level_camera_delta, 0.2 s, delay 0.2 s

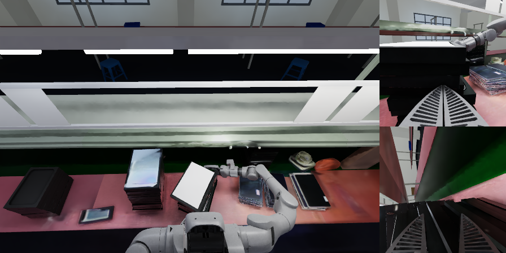R 144 1173 589, -90 37 24, 34 93 -16, 68. L 28 1166 274, 44 19 88, 89 0 -45, 0. Camera 1399, 1 75 66, 100 -1 0

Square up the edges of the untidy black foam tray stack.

R501501499500500500501 L505498512501501500500
